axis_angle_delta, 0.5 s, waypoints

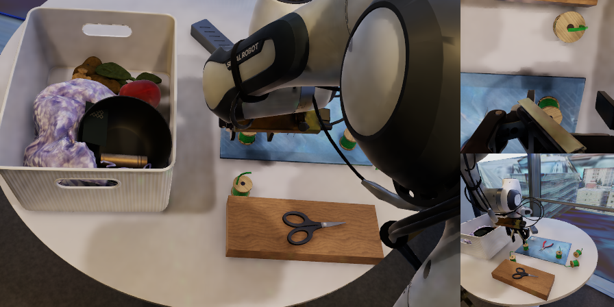R 525 71 101, 2 -1 -100, -8 100 -1, 65. Camera -26 190 847, 56 -9 -83, 3 -99 13

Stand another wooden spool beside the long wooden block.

position: 6.3 -0.2 -0.4; rotation: -0.01 0.05 1.00 31.4; gripper: 6.4
